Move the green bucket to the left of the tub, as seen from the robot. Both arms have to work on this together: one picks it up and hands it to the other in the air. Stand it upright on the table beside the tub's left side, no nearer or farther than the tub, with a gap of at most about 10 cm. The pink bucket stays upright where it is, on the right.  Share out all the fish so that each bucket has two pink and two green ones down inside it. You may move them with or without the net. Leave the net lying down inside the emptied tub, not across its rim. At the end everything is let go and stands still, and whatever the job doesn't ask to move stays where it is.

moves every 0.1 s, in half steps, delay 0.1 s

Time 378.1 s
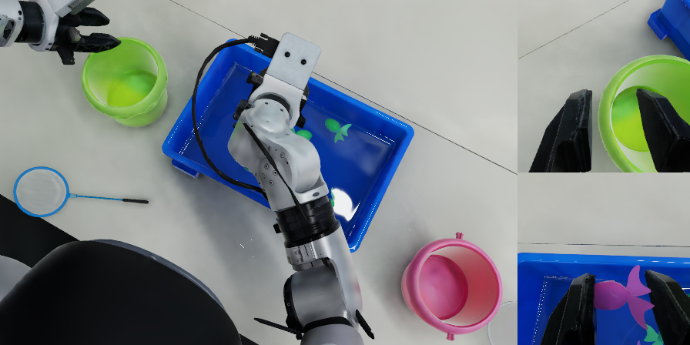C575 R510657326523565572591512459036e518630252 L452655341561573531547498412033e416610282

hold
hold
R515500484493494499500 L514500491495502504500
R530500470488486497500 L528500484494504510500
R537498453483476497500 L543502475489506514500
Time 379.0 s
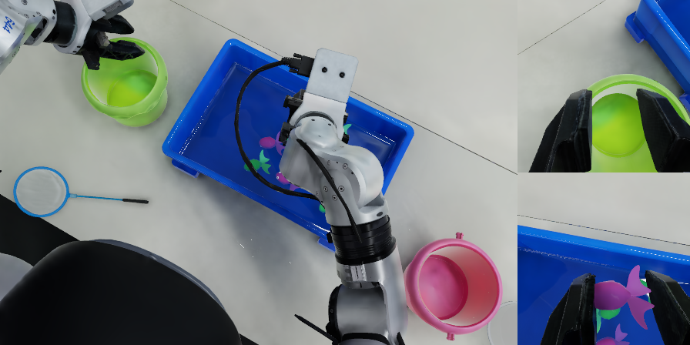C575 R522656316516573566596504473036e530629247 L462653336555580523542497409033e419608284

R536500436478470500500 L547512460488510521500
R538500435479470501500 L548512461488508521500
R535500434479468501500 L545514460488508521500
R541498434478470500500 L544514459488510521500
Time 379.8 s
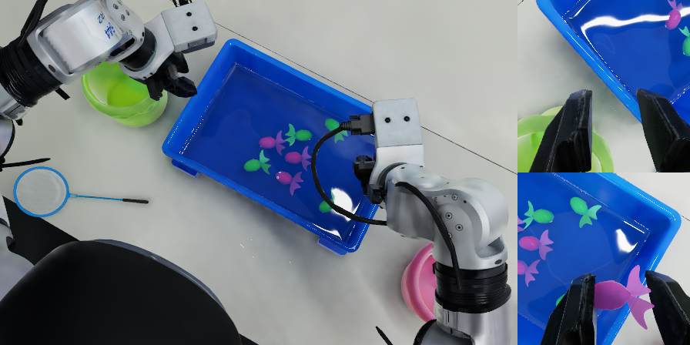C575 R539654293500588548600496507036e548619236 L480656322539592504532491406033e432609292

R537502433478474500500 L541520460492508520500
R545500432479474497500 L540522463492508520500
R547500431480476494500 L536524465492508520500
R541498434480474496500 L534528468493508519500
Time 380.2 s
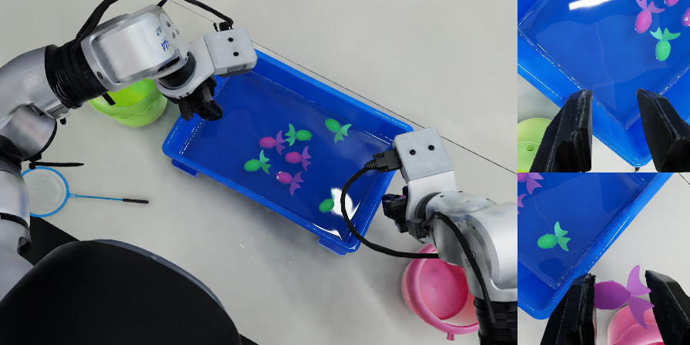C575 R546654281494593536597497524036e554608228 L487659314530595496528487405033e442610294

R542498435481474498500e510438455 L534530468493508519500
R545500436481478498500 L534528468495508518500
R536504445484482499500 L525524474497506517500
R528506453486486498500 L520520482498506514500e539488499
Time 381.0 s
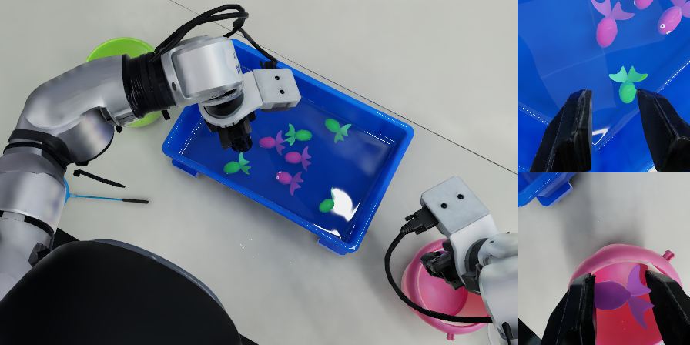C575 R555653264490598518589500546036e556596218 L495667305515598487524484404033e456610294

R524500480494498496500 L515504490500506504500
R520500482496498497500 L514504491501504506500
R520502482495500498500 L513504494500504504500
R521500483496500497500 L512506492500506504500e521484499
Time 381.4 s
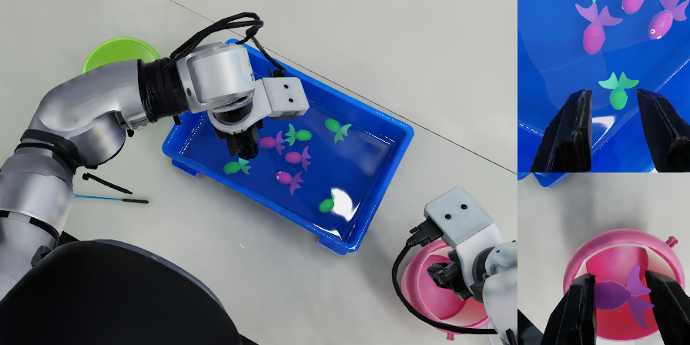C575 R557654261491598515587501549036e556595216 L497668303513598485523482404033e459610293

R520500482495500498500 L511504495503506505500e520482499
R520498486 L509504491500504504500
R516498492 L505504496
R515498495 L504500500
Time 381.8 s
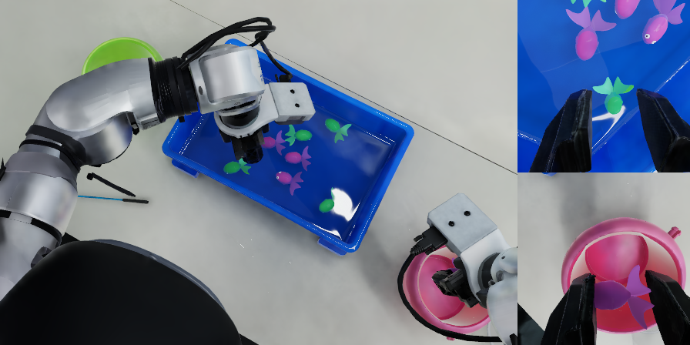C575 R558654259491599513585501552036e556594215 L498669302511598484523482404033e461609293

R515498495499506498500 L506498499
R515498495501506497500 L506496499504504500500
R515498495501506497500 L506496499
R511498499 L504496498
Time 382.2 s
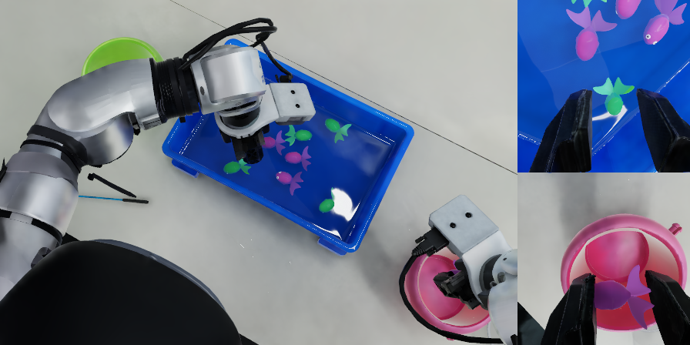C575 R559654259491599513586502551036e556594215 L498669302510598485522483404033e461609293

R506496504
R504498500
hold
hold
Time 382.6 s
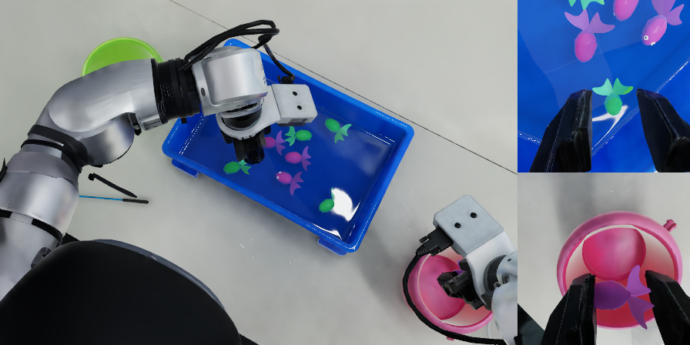C575 R559654259491599513587501550036e556594214 L498669302510598486521484404033e461609293

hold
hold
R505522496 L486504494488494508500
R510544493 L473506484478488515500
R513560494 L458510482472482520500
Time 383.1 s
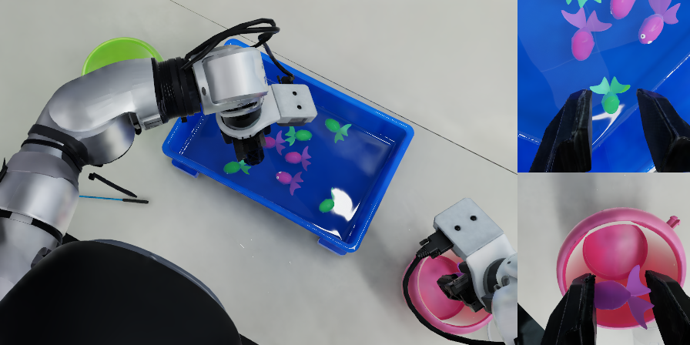C575 R560656258491599513587501550036e556595214 L498669301509598482523480405033e462608293

R511562495 L456512477470482521500
R508562498 L463528482476486518500
R505564502 L472546487483490515500
R503560501 L481556498493494508500
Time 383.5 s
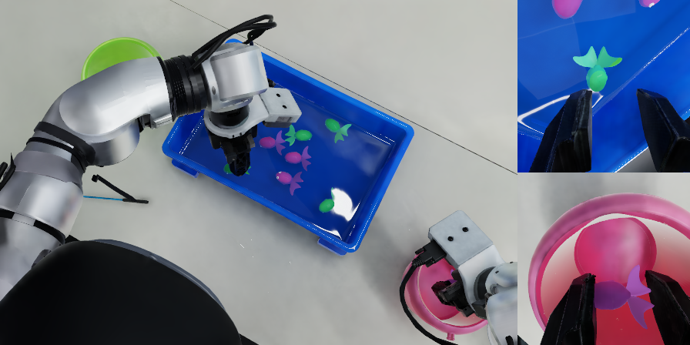C575 R561667257491599513587501550036e556599215 L492671297502594466534467412033e464609292

R503554501 L487558502498498505500
R502538499 L492542506
R502526499 L494530505
R502512499499500498514 L490516507502500504495
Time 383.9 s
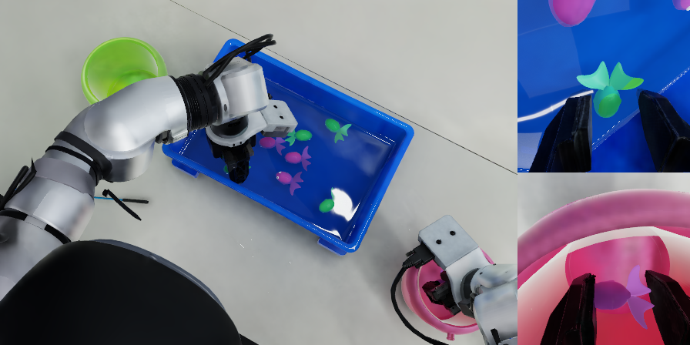C575 R561675257491599514587501550036e556604216 L491679296501593463536466413033e467613289

R499508498498498501512 L490510503500500504495
R499506498498498501507 L490506503500500504492
R497504499 L492506502502500504492
R496504500 L492506502502502504492
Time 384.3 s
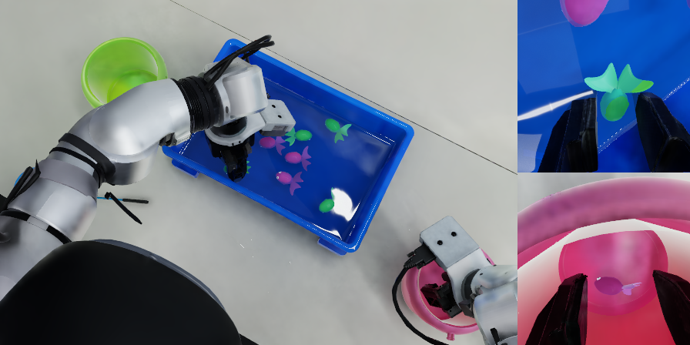C575 R562676257492599514587500549047e556605216 L491680296501593463537465414026e468614289

R495502498 L494506501502502504492
R496502500 L494504501501500502492
L496504500501500502492
L498502501501500502493
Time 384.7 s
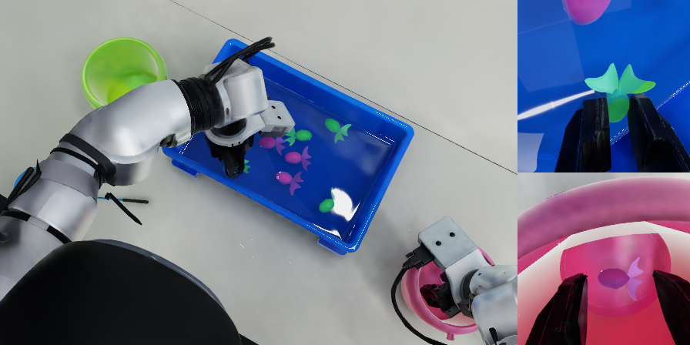C575 R562676257492599513587500550047e556605217 L490680297500593464536466413015e468614289

L496502502501500502494
L496502502501500502495
L498502501500500500495
R500478500 L498482501500500500506
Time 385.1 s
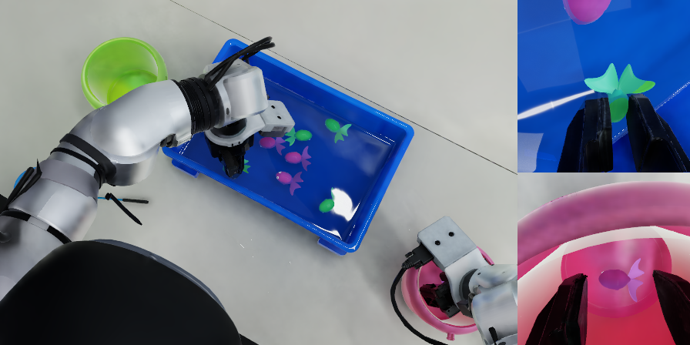C575 R562676257492599513587501550047e556605217 L490680297500593463537466413014e468614289

R500458500 L498460501
R497442499 L503442496
R496436500 L511434490
R496434500 L507432492
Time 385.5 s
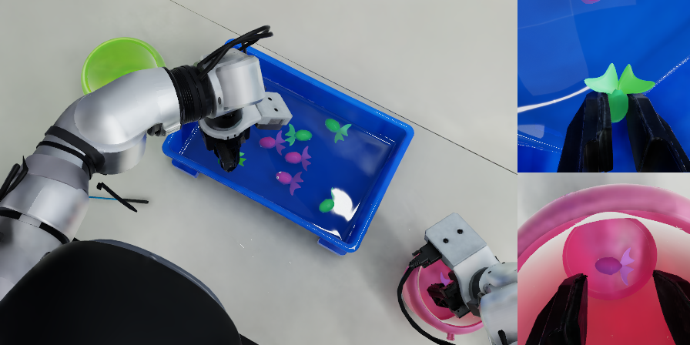C575 R563669257493599513586499551047e556601215 L489675298498594466537469412014e465610291

R494436501 L509432491e494446510
R496436500 L509432491e497444508
R496434497 L505434491
R495458498 L501460488
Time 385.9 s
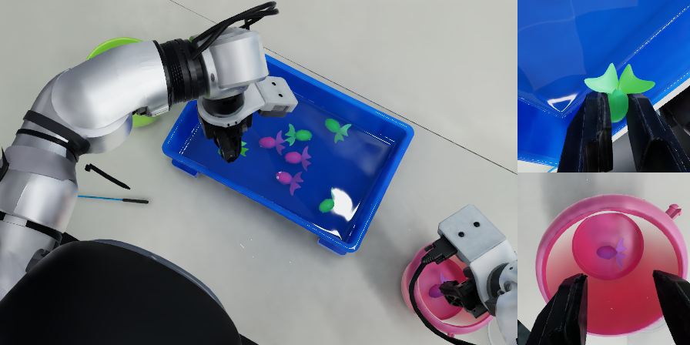C575 R563657257493599513586500551047e556595214 L490663298499594466536469412014e464602293

R496482500 L503478492
L506492495
R501496502 L508492498
R499496503 L508492498
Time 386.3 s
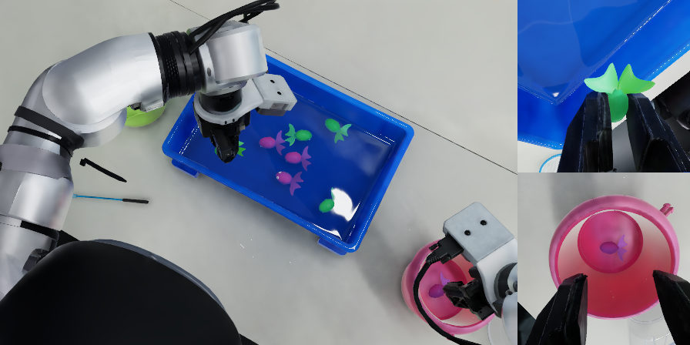C575 R562654257492599512586501551047e556593213 L489660297498594465536468413014e463599293

R499496503 L508492498
L508494498
L504496500
L502498499
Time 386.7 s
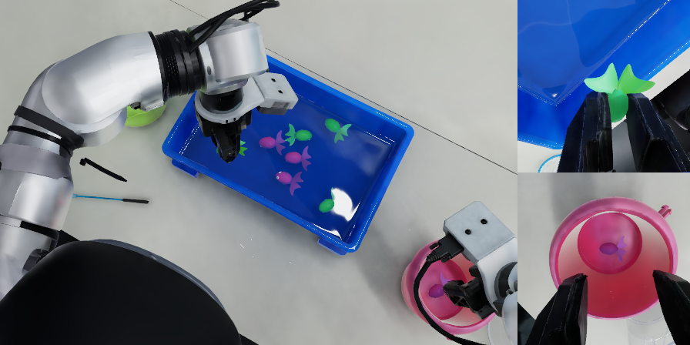C575 R562654257492599513586500551047e556593213 L490659297499593464536467413014e463599293

hold
hold
hold
hold
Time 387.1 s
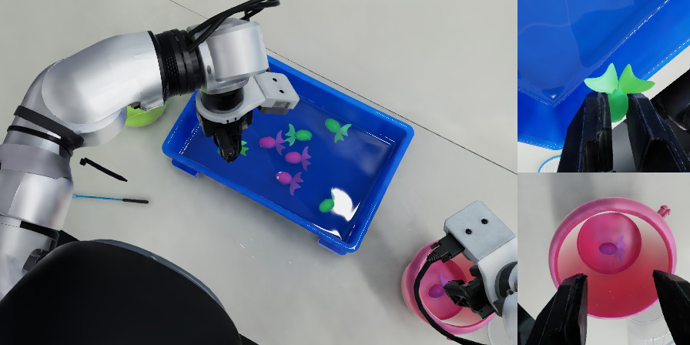C575 R562653257492599513586500550047e556593213 L490659297500593464536467413014e463599293

R491498509500490500495 L489498510503498501500
R480496518499478498495 L481496520505496502500
R468496531501464497492 L474494528507496501500
R466498532500458496492 L470494534510498502500
R462502532500454496492 L465494539513498500500
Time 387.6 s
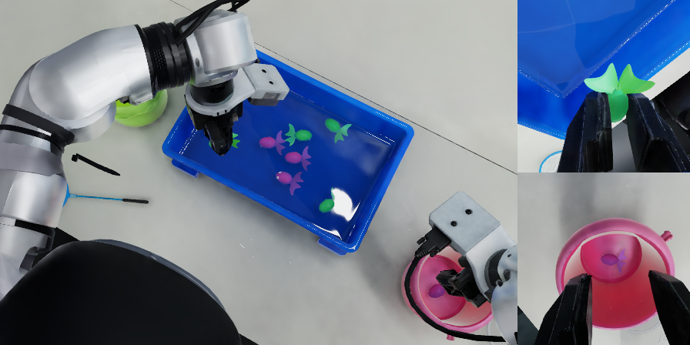C575 R558652261490599513579500561039e556594215 L487658300500594466539469413014e460598294

R464502531499454494495 L465494539513498500500
R460504532497452495500 L464492540514496502500e477476502
R462504532499454494500 L466494536512498503500e482476500
R459508531500454496500 L464494535510496502500
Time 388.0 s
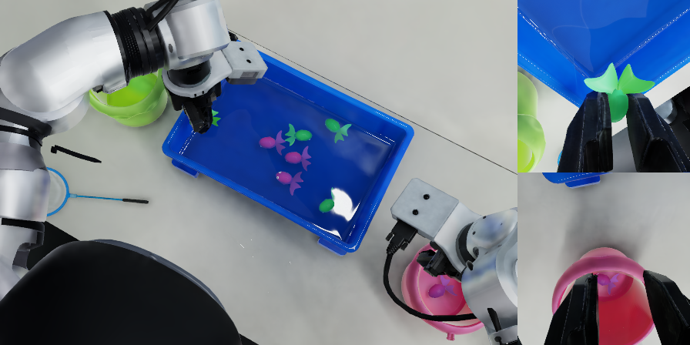C575 R551652267488599510559499580033e556596221 L481657307500597474541476412014e455595295

R461508530500454496500 L458498533510496502500
R459508531500452496500 L461494534512496501500
R461508530500454496500 L465492537512498501500
R462508527500454496500 L463494538512498503500
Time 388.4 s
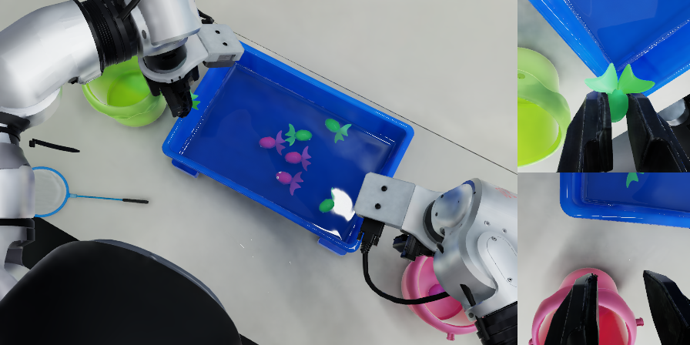C575 R544653273487599507535498594033e556598227 L474656313501598479544480412014e451592295

R460506528500454496500 L461494539512496503500
R458506529499454494500 L458496538514496502500
R458506529501454493500 L462498536512498501500
R459508526502454495500 L459502535512498501500
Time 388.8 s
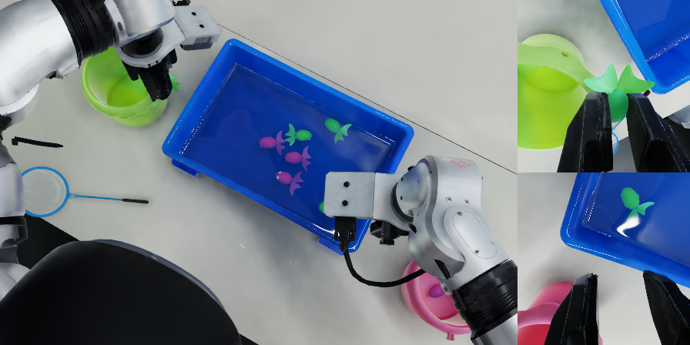C575 R536654278487599504509497600033e554599233 L467655319501599485547486413014e447591295

R461508525502454495500 L459504535512496503500
R460518524500454496500 L455506535512494503500
R467524520500460496500 L459506531512496503500
R478522515500470496500 L467506525510498502500
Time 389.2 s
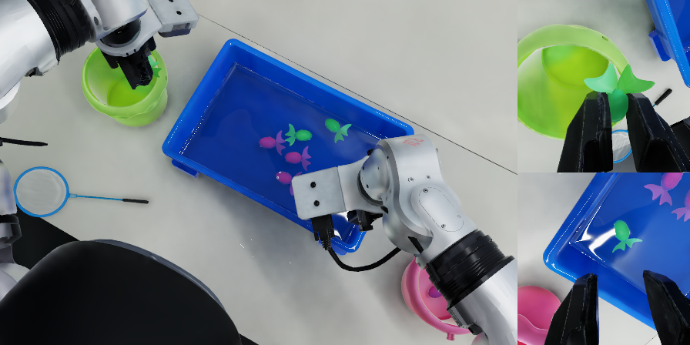C575 R528657282487599501482497598033e551601240 L461655324502600491549491413014e443591295

R486520511502476495500 L476506518508498503500
R488522508503480496500 L480506514506500504500
R490522507504482498500 L480504514
R493520508502486499500 L483502510
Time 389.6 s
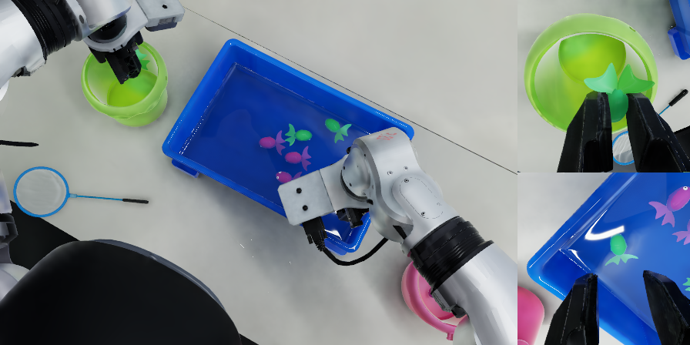C575 R526660283489599499469498595033e549603243 L458656327502600495550495413014e441591294

R491518509502488499500 L483504510504498503500
R490518507502488499500 L485504510
R490518507502488499500 L483504510
R492516506502488499500 L485502510504498503500
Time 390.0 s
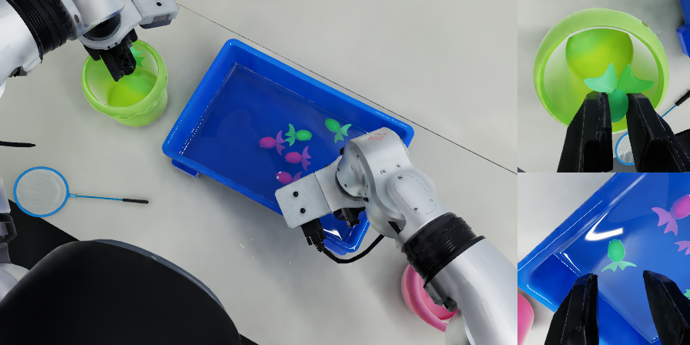C575 R525663284489599498464498593033e548605244 L456656328502600497550496414014e440592294

R494510505502492499500 L487502506
R495506503 L491502504
R493502503 L495504503
R493502503 L495504503
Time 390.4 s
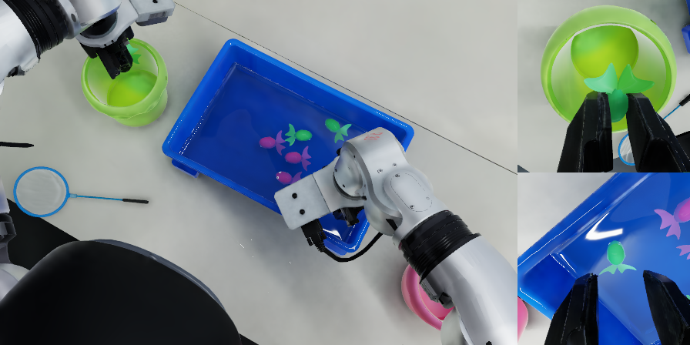C575 R525665284490599497461499592033e548605245 L455656329501600498551497414014e440592294

R493502503 L495502503
R493502503
R495502503
hold
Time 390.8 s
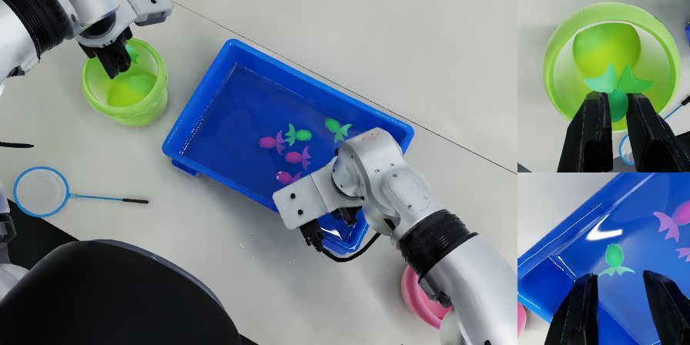C575 R524665284490599498460498592033e547606245 L454656329501600498551498414014e439592294

hold
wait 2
R504516500493496495500 L497530499
R507532501486490489500 L496558497
R513544500485492487500 L501576497
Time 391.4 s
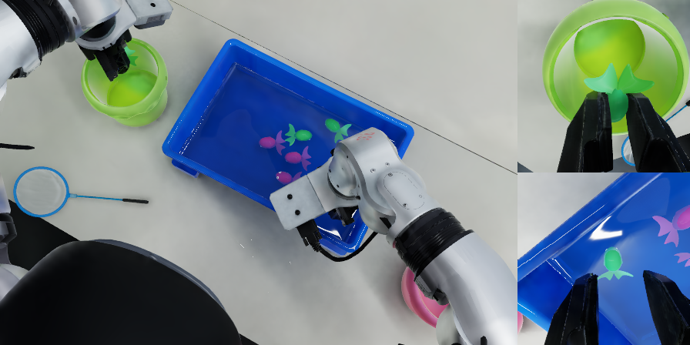C575 R523667285491600496458500591033e546607246 L453659329499600498551499414014e440594294

R518550496486496489500 L507576501
R515548495490498494500 L506568504
R510546493494500496500 L509560505
R510532497 L505538506
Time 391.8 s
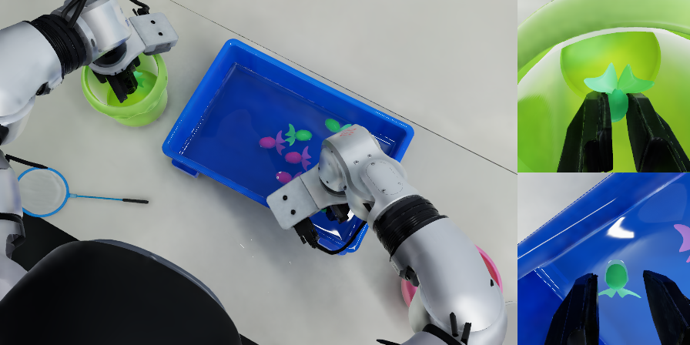C575 R524675285496599489455508589033e542610250 L453674328499600497550498414014e441602295

R505524497 L507522505
R505512497499500498495 L502506504503498496514
R505508496499500498495 L503502501501500497512
R503504496500500500492 L500498500499498498507
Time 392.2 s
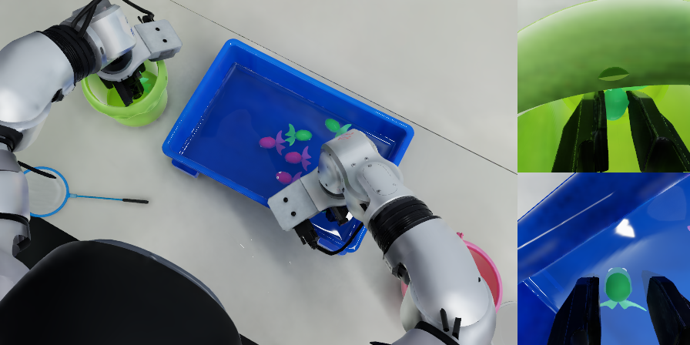C575 R525678285497599489455508589030e541612250 L453678329500600499550499414021e443606295

R503504496498500501492
R505504496498500501492
R505502496497502499492
R503502496497502499492
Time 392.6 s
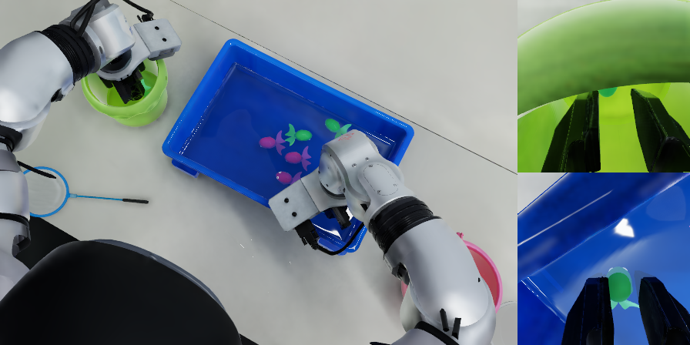C575 R525678285497599489455508589019e541612250 L453678329500600499551499414025e443606295

R503502496499502498492
R501500497500500500494
R499500498500500500494
R499500498498500501495
